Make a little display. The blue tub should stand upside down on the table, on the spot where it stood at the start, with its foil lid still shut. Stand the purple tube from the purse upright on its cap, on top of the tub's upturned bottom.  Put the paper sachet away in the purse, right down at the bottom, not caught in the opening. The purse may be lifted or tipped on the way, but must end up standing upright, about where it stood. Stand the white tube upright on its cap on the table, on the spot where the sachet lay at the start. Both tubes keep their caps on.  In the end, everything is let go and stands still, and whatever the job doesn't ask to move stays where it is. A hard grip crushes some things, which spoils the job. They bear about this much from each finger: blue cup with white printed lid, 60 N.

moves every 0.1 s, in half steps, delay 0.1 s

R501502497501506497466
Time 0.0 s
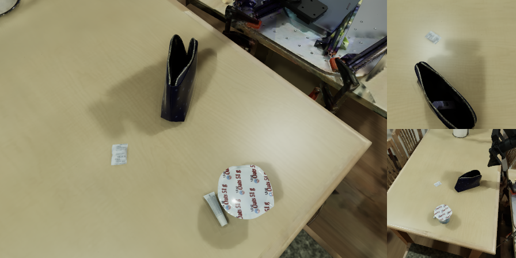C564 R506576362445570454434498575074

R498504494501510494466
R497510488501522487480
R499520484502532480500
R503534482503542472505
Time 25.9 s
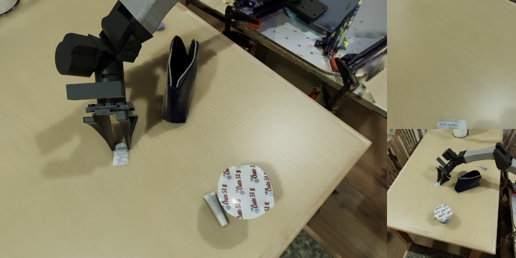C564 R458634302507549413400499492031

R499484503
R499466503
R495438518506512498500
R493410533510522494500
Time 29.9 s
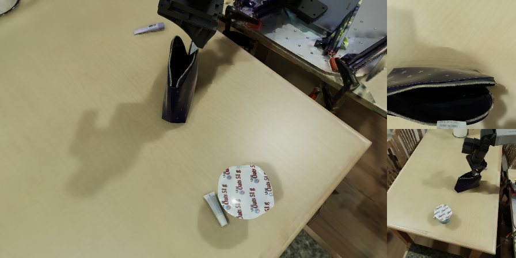C564 R503595345468594510514494599031

R515460502487508501500
R514460500487508501500
R514460500487506501500
R514464500488504500500
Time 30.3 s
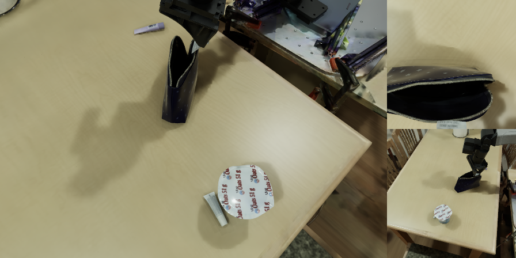C564 R503593345468594509516496599031

R511476498490502499500
R508492497
R505506497
R503508498
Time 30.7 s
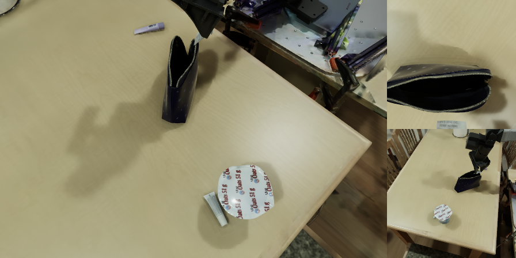C564 R505589345467594505517501598031

R499508498
R497504499
R497504499
R497504499
R497504499
R497504499
R499504498
R497504499
R497504499
R497504499
R498502497
R498502497
R496502498
R496502498
hold
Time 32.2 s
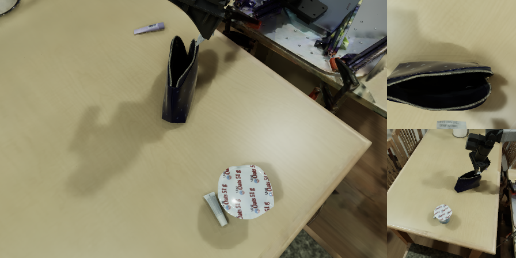C564 R505590345468595505517500598031

hold
hold
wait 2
R486504504
R474512512501496502500
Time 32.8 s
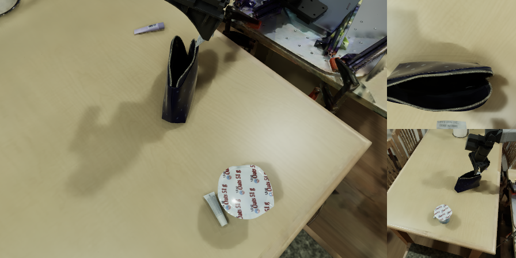C564 R505590345468595505517500599031

R455530519501492502500
R438546530503488501500
R448544526502490499500
R464558514502490499500
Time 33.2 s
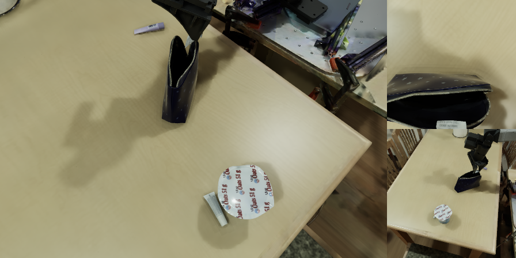C564 R497595349467594506515499599031

R479570504498490501500
R490560499497492499500
R494566494496494500500
R492560488493496504500
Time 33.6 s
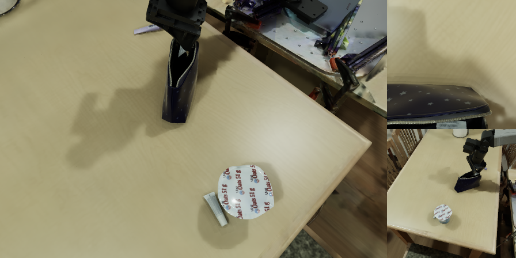C564 R495605351468594506511497599031

R494552490493498504500
R497548492495500503500
R494540490493500504500
R496542490
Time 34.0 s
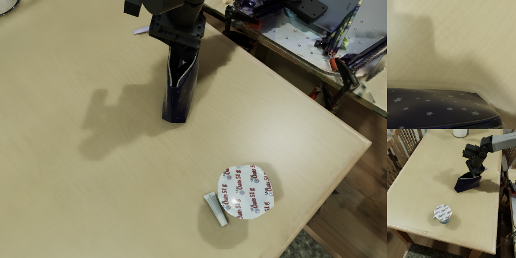C564 R495613350466594505510498599031

R500534496
R500530496
R501528497
R504530500
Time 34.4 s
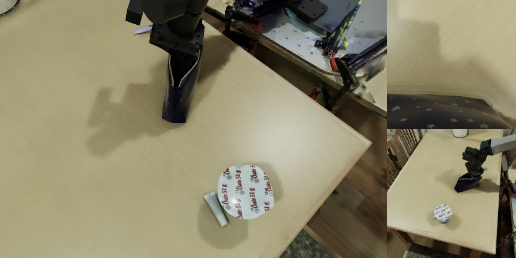C564 R494617349465594504510500599031

R507530500
R507532500
R506532501
R507528503
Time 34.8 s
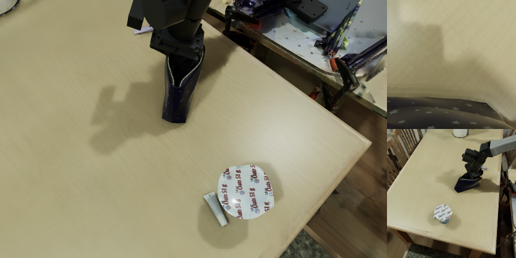C564 R494621349465593503510500599031

R507520503
R507516503
R507512503
R508512505
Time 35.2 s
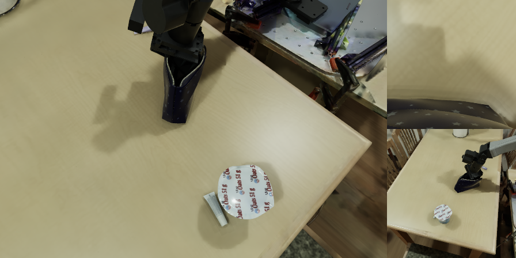C564 R494622349464593503510501599031

R509512504
R509512504
R509510504
R507506503
R506504501
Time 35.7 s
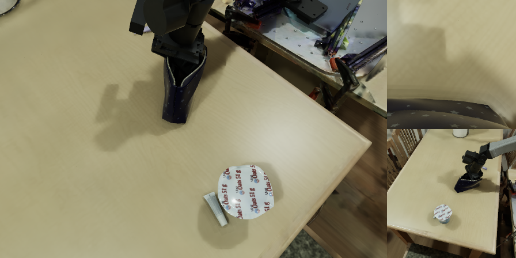C564 R494623350465594504510500599031

R503502501
hold
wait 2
R502500499500500500514
R502500499500500500514
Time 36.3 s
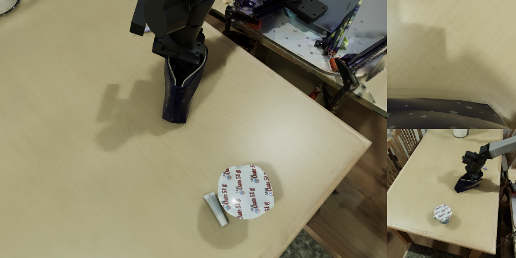C564 R494623350465594504510500599032

R500500500500500500511
hold
hold
hold
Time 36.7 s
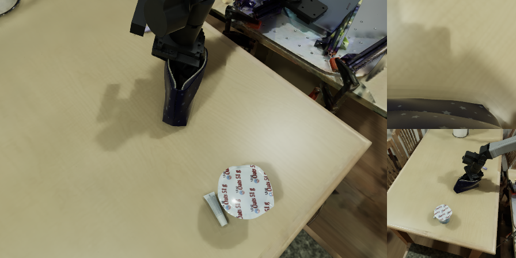C564 R495624350466594503510500600045

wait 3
R500484500
R500470500
R501444502
R498416501
R494394499
R493380497
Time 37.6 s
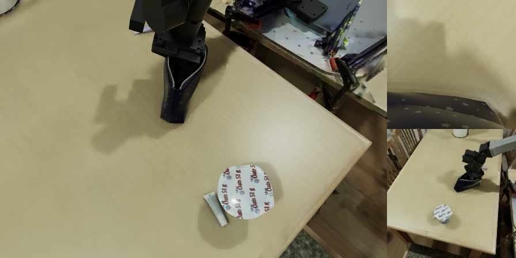C564 R495618350467594505510498599045

R512372500497500507500
R528368503498500508500
R548374508500500512500
R560382505501500516500
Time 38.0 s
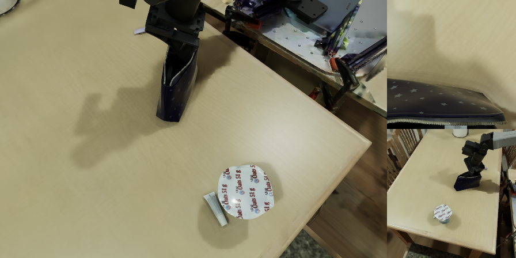C564 R496603348465594504509500600045

R545414507501502513500
R521442510500504512500
R500460512500506507500
R492468514498506508500
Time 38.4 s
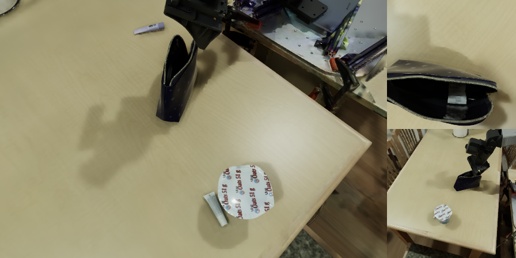C564 R503596347462593504508498600045

R493468511498504508500
R491468508496504509500
R493468507495504508500
R493472504496502505500
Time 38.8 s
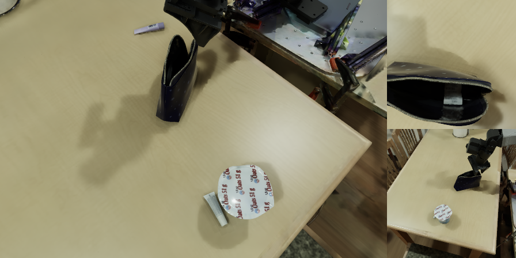C564 R503595348461592505509498600045

R496480500
R499494498
R503506501
R503508501
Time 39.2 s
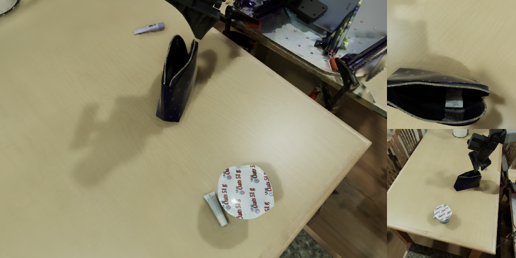C564 R502592348459591504510500599045

R502506499
R503506501
R502506499
R502506499
R502506499
R502506499
R502506499
R502506499
R502506499
R502506499
R502506499
R502506499
R502506499
R510504489499496503530
R515500479497490507530
R528498461492482514518
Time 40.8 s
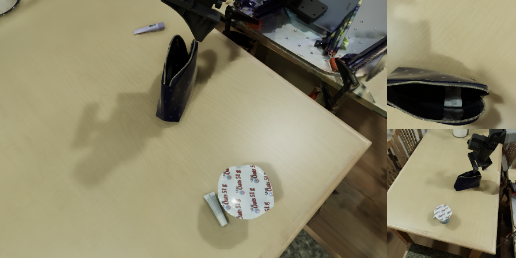C564 R503593348460592505509499600077

R535488443487472520500
R534486431482464531500
R525482427479460537500
R515490427476460541500
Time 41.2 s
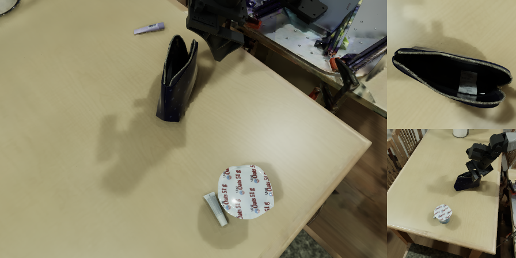C564 R512597341455589495491501600075

R508498424476460541500
R505504421474458540500
R503504420472458542500
R504500417469458541500
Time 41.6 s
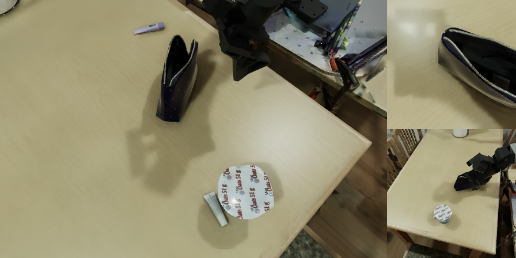C564 R518605333447582479468504595075

R503494415466456540500
R504492412464456540500
R505490411464456540500
R510490411463454538500
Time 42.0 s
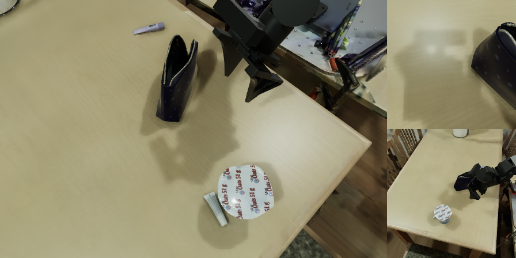C564 R521613325444573461447505585075

R513488409461452536500
R513494412462452534500
R514500413464452532500
R516508417465450531500
